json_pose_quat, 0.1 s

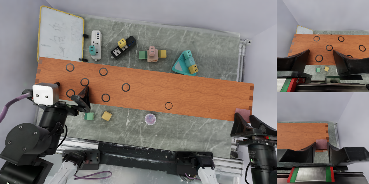R 259 -330 389, 93 -12 -34, -11 -99 4, 44. L 343 215 387, 93 -9 -35, -10 -100 0, 91. Camera 298 8 853, 7 -1 -100, 2 -100 1
{"right": {"position": [0.259, -0.330, 0.389], "rotation": [0.050, 0.816, -0.034, 0.574], "gripper": 0.044}, "left": {"position": [0.343, 0.215, 0.387], "rotation": [0.028, 0.820, -0.039, 0.571], "gripper": 0.091}}

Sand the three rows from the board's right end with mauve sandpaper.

{"right": {"position": [0.256, -0.328, 0.404], "rotation": [0.036, 0.808, -0.039, 0.587], "gripper": 0.029}, "left": {"position": [0.334, 0.218, 0.359], "rotation": [0.018, 0.844, -0.048, 0.534], "gripper": 0.092}}
